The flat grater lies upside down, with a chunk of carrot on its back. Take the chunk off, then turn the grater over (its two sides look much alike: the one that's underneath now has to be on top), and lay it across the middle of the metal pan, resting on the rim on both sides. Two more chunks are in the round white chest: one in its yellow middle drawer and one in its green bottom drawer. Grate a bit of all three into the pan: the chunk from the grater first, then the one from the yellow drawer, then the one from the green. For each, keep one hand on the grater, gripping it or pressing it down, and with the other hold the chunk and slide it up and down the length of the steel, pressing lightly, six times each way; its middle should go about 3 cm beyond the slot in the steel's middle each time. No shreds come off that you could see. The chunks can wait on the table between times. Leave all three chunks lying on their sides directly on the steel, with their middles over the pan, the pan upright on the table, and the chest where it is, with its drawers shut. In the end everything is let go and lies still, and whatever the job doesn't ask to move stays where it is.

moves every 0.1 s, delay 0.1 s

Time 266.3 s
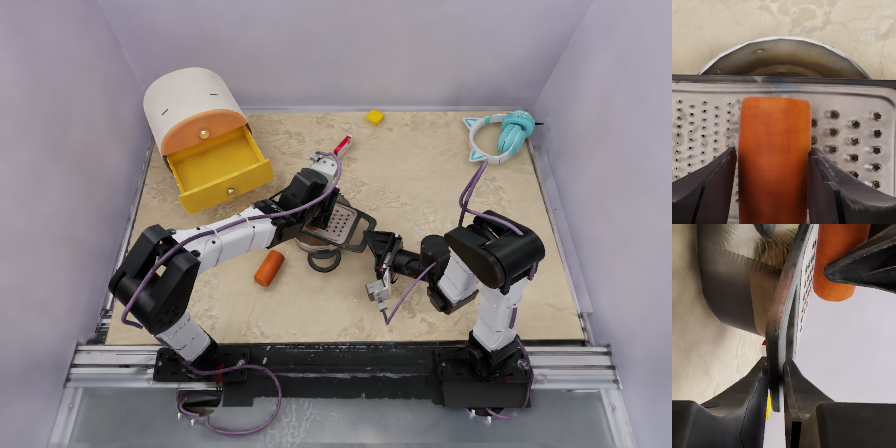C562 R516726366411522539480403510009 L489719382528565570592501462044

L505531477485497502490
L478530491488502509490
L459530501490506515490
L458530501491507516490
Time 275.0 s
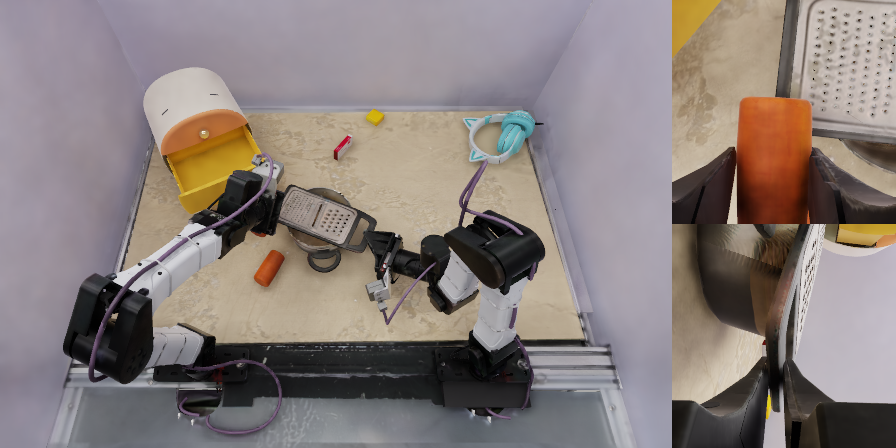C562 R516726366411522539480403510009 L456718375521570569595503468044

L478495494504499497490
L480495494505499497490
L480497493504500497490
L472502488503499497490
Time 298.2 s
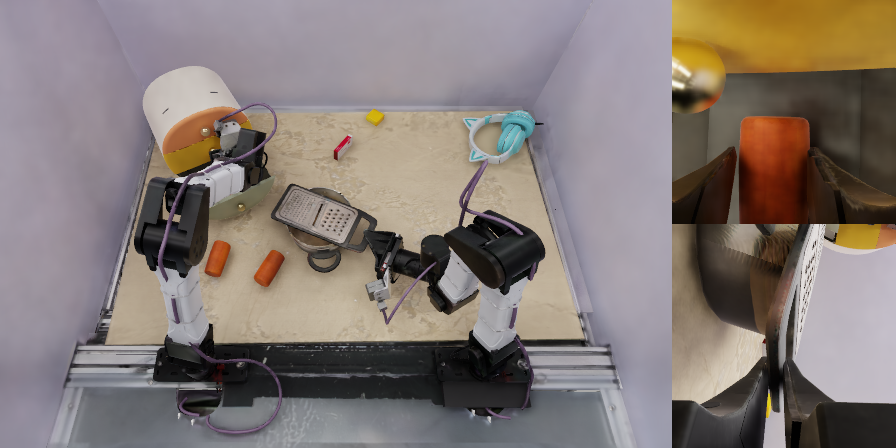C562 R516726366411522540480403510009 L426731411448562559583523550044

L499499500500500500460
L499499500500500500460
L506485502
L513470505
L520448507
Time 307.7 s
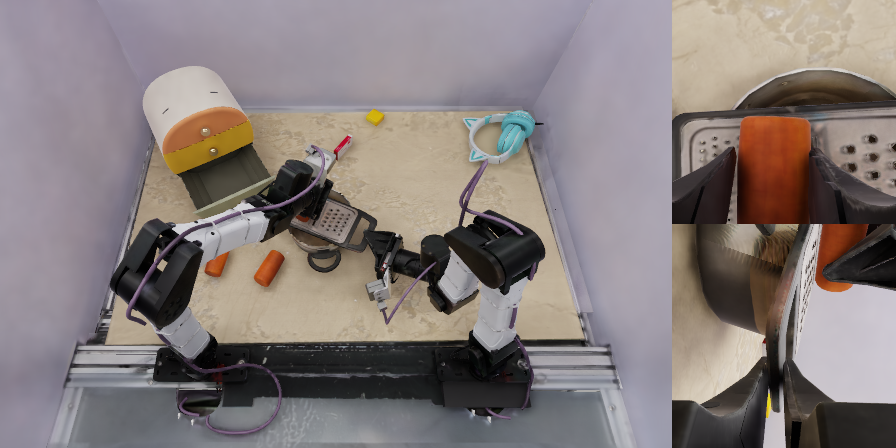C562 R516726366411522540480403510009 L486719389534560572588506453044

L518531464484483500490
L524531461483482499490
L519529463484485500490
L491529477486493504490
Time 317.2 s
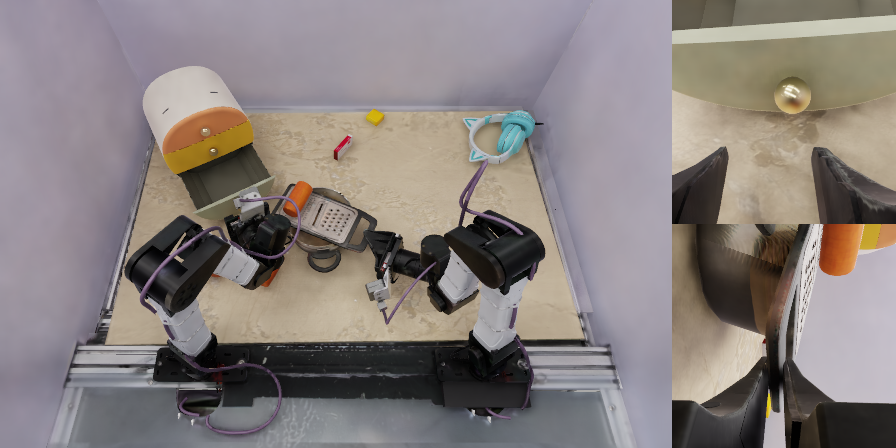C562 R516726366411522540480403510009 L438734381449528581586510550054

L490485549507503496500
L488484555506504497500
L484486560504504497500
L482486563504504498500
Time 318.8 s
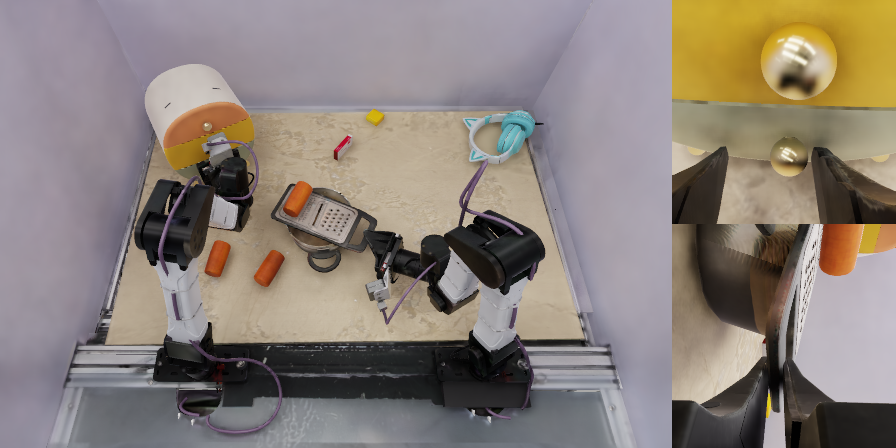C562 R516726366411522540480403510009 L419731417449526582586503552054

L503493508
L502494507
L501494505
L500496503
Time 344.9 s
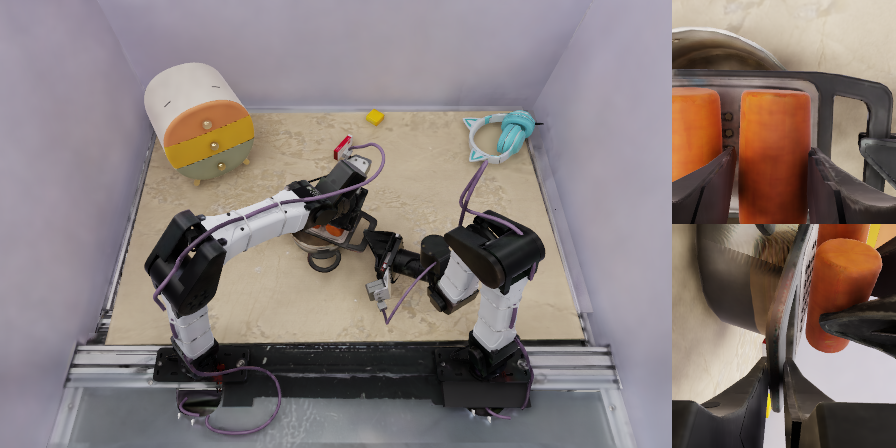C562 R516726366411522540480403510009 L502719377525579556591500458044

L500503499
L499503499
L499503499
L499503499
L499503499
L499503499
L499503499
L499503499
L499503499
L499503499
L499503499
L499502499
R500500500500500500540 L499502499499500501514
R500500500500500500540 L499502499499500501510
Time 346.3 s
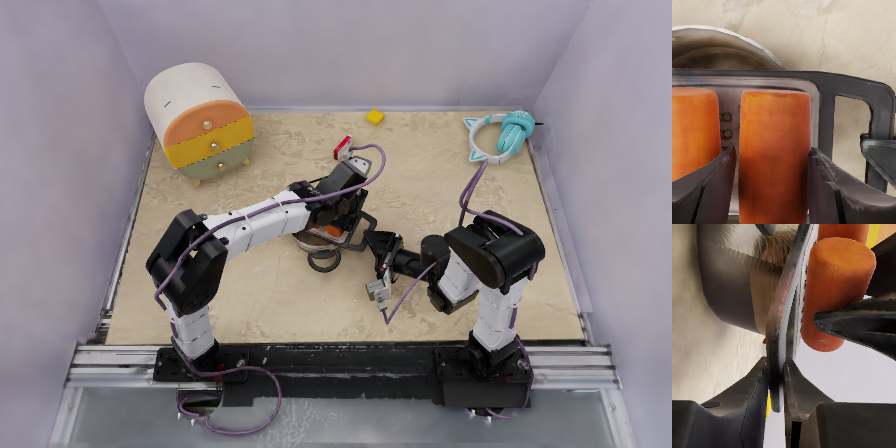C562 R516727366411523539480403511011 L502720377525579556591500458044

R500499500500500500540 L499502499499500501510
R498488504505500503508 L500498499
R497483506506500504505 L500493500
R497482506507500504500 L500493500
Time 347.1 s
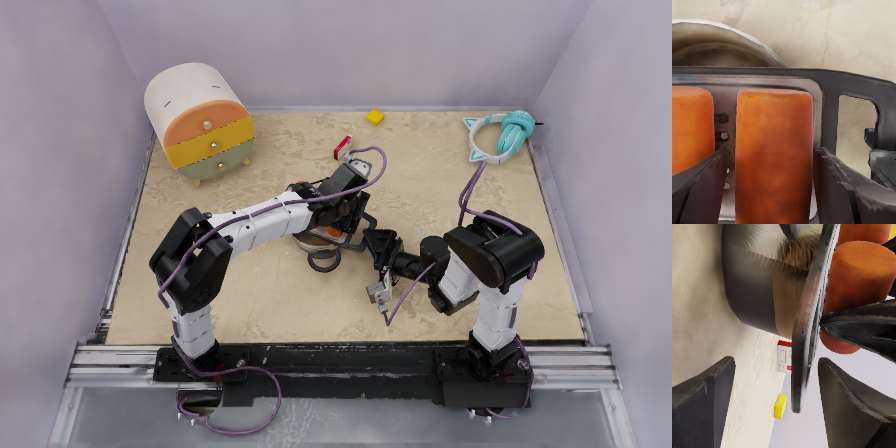C562 R517729365411526539478403514054 L501722377524580554591501458054

R530479488 L488446497
R535480483 L478435495503500497500
R530472481 L457446488503500497500
R526467480496497498500 L442461484
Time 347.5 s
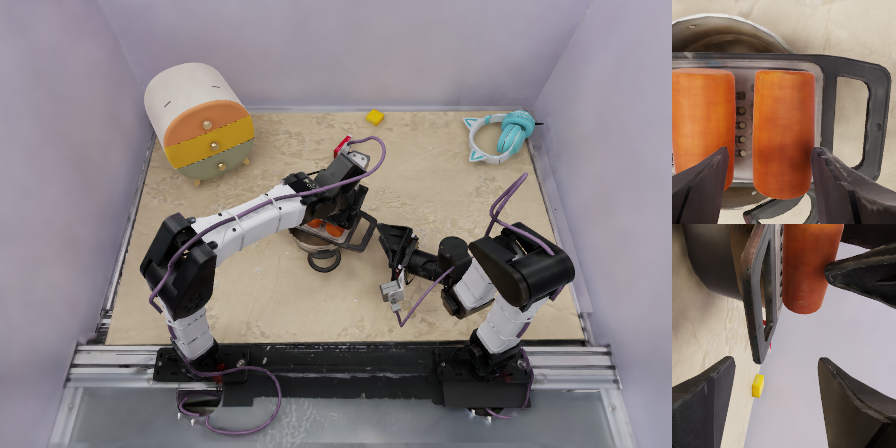C562 R525719364411519543483402507054 L498711375524581554591501458054

R521475480493496496500 L431479481
R517494481487496494500 L428494477498502502500
R508522487481497493500 L433497477498504502500
R503534492479498494500 L436495478499505501500
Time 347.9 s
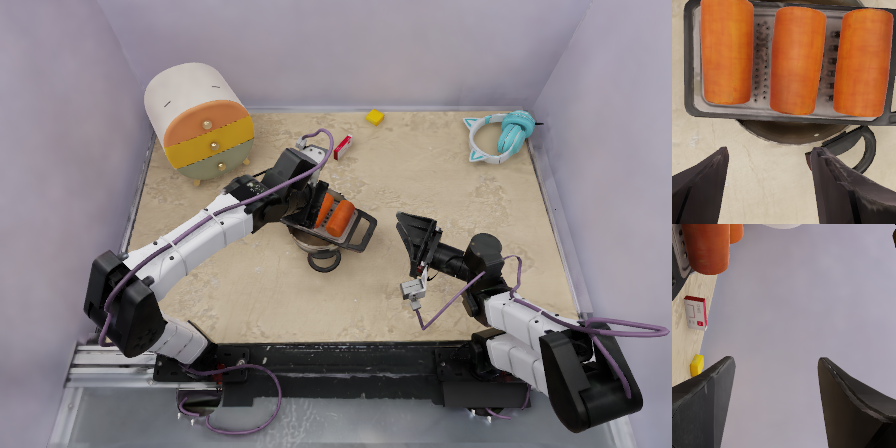C562 R532699360411511543485401495054 L477702369523579557593501462054

R501532494483498495500 L448495481499505501500
R501522496489499497500 L460496484499505500500
R501515498492499497500 L480500490498506501500
R500510499495499498500 L492505493498506501500
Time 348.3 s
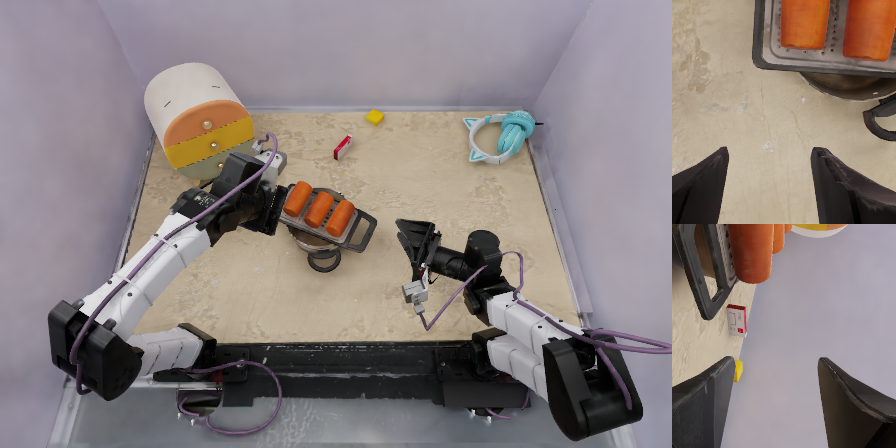C562 R532706359411520541482402507054 L459699364522578558593501463054

R500508499495499498500 L500506496498506500500
R500504500 L501505498499504500500
L501503499499503499500
L501502500
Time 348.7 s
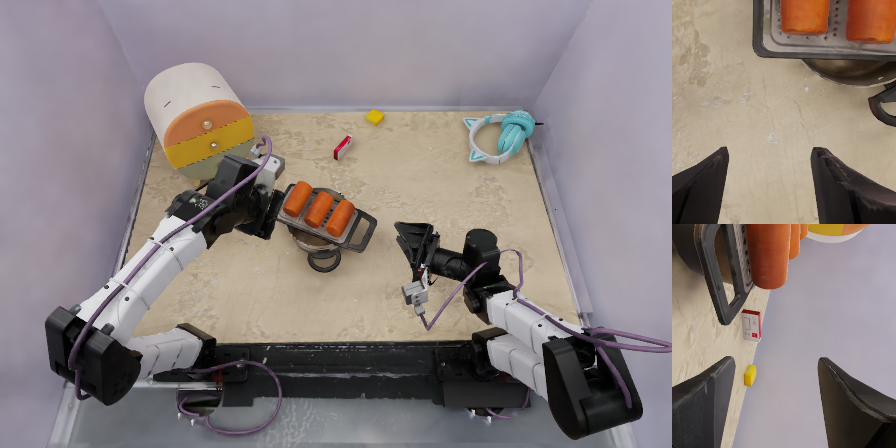C562 R532708358411523538480403512054 L458700363523580556592502460054

hold
hold
hold
hold
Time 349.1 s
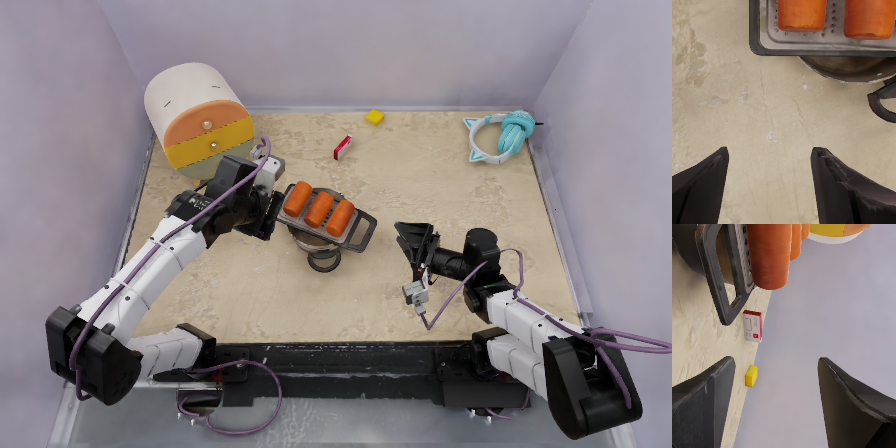C562 R532708358411524538479403512054 L458700362525580555591501458054

L500499502
L500499502
L500499502
L501499502
L501499502
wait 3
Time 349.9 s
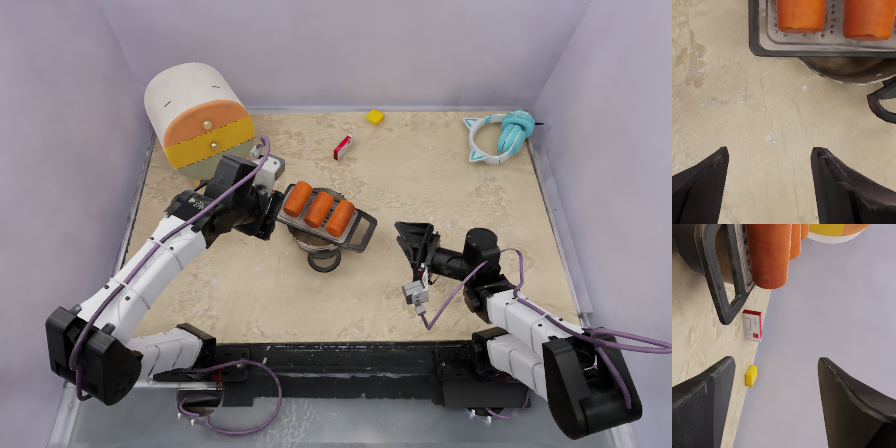C562 R532708358411524538480403512054 L458700363525580555591500458054

hold
hold
hold
hold
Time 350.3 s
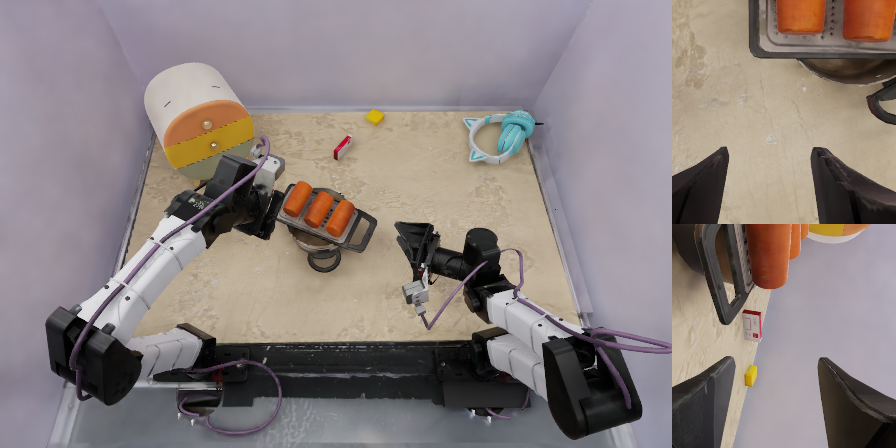C562 R532708358411524538480403512054 L458700363525580555591500458054

done
